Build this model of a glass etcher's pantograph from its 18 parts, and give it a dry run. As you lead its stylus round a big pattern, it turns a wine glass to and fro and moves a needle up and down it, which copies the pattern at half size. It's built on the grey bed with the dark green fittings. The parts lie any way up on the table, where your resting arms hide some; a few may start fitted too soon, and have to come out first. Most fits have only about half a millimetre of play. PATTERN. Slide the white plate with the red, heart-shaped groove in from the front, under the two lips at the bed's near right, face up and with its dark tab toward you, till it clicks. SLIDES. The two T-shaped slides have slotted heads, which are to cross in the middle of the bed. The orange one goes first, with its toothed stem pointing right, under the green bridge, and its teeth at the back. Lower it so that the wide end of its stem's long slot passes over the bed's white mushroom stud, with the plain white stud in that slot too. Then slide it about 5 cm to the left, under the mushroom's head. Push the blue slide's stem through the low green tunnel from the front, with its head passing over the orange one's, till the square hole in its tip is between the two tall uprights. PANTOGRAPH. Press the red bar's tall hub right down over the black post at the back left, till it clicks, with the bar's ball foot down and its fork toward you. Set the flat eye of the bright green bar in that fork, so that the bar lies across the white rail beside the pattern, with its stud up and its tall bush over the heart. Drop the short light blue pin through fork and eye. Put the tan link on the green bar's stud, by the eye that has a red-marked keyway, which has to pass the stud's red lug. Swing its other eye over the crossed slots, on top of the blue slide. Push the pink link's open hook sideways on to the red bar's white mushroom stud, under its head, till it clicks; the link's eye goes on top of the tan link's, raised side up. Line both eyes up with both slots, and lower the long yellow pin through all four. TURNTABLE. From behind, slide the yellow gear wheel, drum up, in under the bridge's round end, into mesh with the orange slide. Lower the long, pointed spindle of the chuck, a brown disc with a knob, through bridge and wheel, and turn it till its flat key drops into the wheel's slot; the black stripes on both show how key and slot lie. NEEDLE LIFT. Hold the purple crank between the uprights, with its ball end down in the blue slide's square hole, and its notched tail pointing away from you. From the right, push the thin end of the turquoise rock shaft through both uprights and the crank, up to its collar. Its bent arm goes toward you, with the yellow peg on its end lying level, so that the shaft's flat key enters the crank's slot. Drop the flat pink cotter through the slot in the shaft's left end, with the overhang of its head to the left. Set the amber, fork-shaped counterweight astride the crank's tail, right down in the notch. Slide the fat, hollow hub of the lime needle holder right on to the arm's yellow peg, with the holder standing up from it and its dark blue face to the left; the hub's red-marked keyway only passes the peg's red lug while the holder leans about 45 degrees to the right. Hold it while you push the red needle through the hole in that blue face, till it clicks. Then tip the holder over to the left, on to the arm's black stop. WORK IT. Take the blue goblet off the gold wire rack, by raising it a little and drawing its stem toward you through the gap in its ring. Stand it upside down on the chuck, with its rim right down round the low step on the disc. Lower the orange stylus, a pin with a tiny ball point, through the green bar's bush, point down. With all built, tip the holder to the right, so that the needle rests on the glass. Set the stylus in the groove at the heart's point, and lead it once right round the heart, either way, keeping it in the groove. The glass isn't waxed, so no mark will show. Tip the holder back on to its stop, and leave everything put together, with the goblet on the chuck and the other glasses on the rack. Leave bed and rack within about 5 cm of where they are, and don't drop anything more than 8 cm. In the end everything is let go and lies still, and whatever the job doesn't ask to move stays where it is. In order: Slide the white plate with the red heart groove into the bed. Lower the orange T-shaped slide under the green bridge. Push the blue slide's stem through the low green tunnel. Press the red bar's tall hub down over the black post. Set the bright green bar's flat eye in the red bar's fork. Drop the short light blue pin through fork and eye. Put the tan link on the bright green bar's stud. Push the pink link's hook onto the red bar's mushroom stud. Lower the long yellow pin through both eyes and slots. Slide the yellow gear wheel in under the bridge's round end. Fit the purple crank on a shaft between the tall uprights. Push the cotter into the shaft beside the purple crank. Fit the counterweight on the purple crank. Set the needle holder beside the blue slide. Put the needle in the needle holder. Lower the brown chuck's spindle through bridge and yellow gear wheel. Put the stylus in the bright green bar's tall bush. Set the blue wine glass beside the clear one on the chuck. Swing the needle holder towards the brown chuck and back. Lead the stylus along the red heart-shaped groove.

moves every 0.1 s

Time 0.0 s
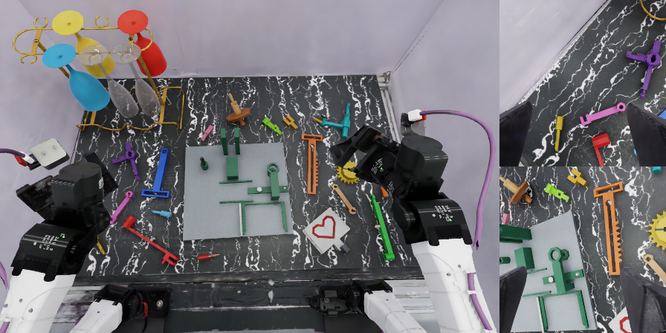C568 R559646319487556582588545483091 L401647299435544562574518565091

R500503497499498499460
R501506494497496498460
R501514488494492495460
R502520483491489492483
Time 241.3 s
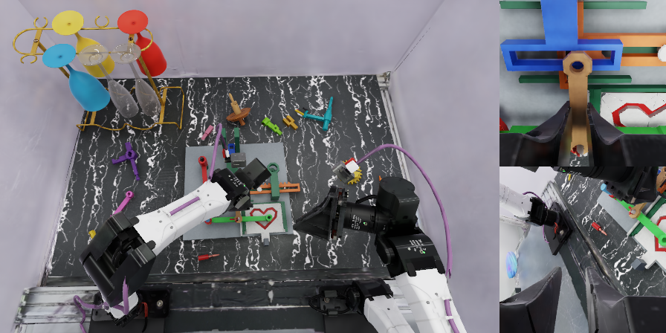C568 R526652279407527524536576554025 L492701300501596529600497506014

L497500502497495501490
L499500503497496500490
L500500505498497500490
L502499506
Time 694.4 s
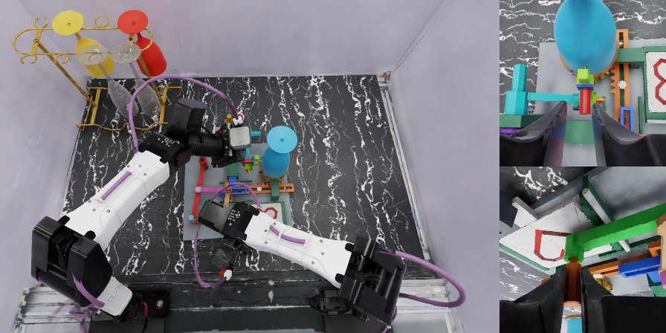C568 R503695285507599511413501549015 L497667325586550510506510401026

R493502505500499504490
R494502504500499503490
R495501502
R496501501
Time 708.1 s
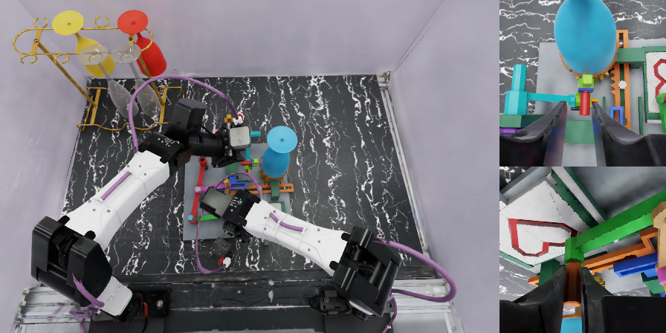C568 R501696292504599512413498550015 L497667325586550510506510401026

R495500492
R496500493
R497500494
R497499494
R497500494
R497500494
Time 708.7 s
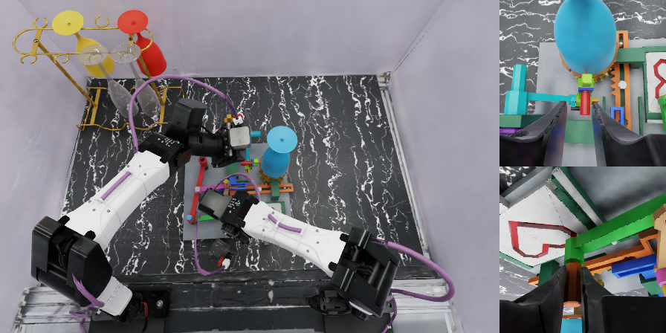C568 R501696291505599512413498549015 L497667325586550510506510401026

R498500495
R499500496
R500500497
R501500498
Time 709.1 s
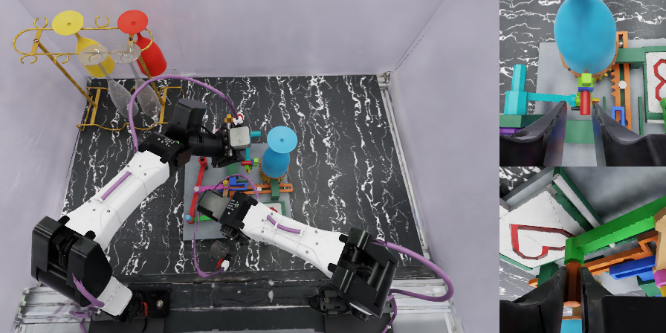C568 R500696290504599511413498549015 L497667325586550510506510401026

R501500498
R501500499
R501500499
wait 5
R503500497500501500490
R505500495500502499490
R506500493
R506500491
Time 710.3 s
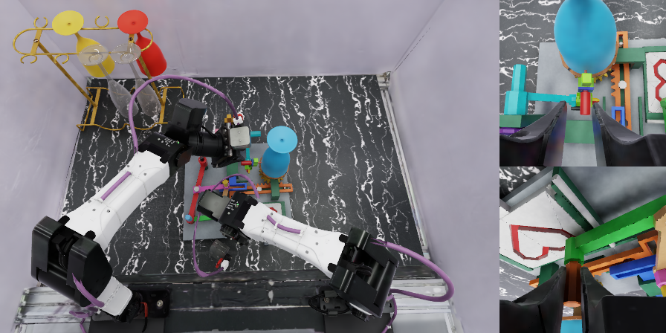C568 R500696290504599511413498550015 L497667325586550510506510401026

R507500489
R508500487
R509501485499499498490
R509501484
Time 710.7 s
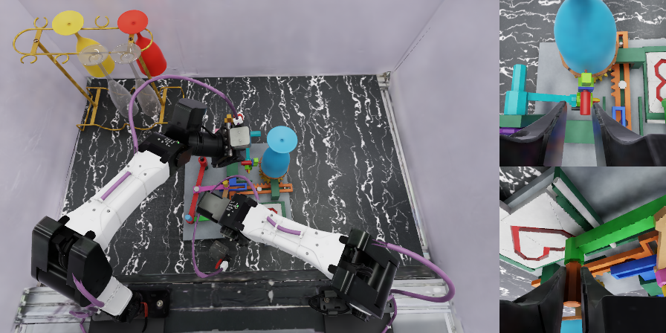C568 R500696290504599512414498550015 L497667325586550510506510401026

R509500485
R509500486
R509500487
R509500487
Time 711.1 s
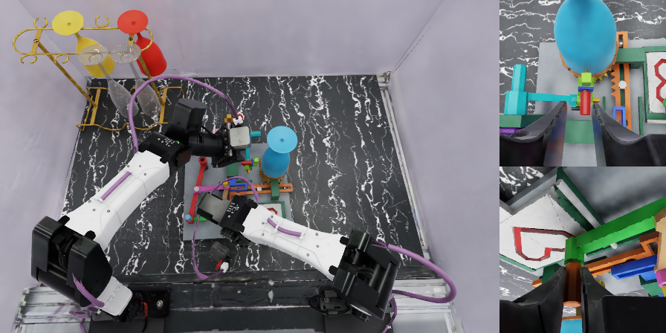C568 R500696289504599512414498550015 L497667325586550510506510401026

R508500487
R508500488
R507500493
R505500497
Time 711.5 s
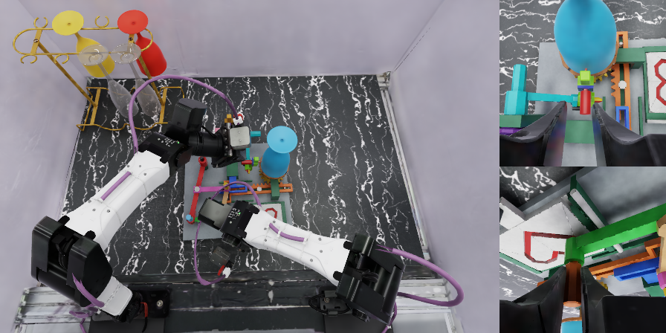C568 R501696286504599511413498549015 L497667325586550510506510401026

R505500499
R505500499
R504500499
R504500499
R504500501
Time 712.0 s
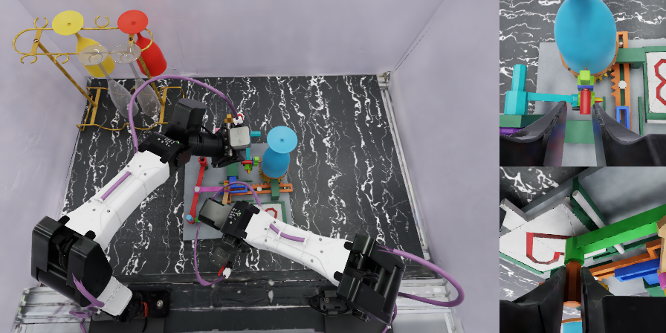C568 R501696286504599511413498549015 L497667325586550510506510401026

R503500501
R503500501
R503500501
R503500501
R502500501
R502500501
R502500501
R502500501
R502500501
R502500501
R504500501
R505500500
R507500499
R508501498
R509500497
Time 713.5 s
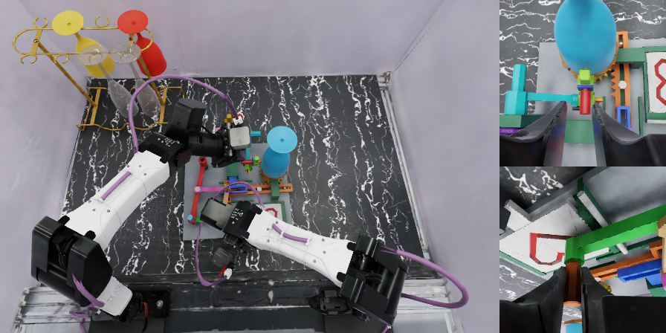C568 R502696285503599510413498550015 L497667325586550510506510401026

R509500497
R510501496
R510501496
R510501496
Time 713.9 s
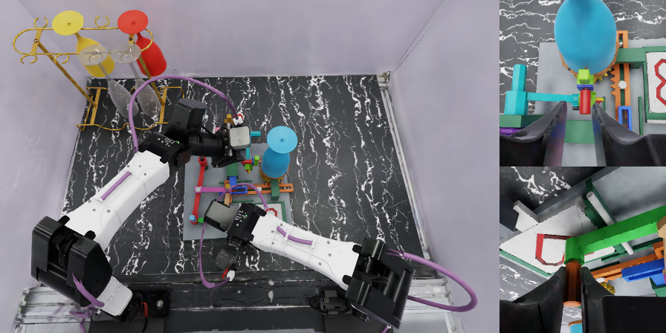C568 R504696284503600509413498550015 L497667325586550510506510401026

R510501496
R510501496502500498490
R510501495502500497490
R511501495502500497490
